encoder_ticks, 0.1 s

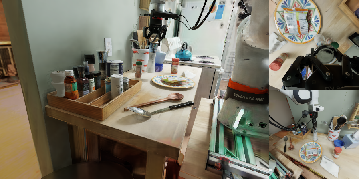R joints 9 0 -40 -121 3 122 15, 470 -274 226, 1 4 -100, 76 65 3, 65. Camera 109 649 293, 43 -83 -35, -88 -47 3
2152,2047,1588,671,2083,3437,2216,65

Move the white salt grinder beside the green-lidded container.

2121,2165,1582,786,2146,3410,2139,25
